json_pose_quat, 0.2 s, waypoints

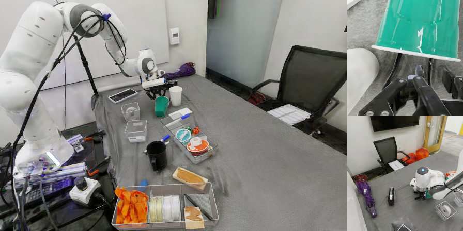R 594 256 30, 8 -15 -99, -90 42 -13, 28. Camera 260 -731 621, 33 75 -57, 89 -44 -7
{"arm": {"position": [0.594, 0.256, 0.030], "rotation": [0.008, 0.532, -0.842, 0.084], "gripper": 0.028}}

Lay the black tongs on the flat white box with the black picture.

{"arm": {"position": [0.596, 0.255, 0.020], "rotation": [0.009, 0.537, -0.840, 0.076]}}
